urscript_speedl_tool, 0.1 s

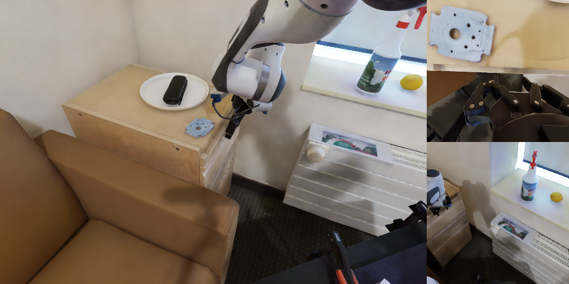R 94 549 657, -20 98 10, 40 -2 92, 71. Camera 492, 3 68 73, 100 -5 0

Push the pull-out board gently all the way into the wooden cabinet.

speedl(in_tool([-0.101, 0.007, -0.165, 0.00, 0.00, 0.00]), a=5)
rq_move(53)
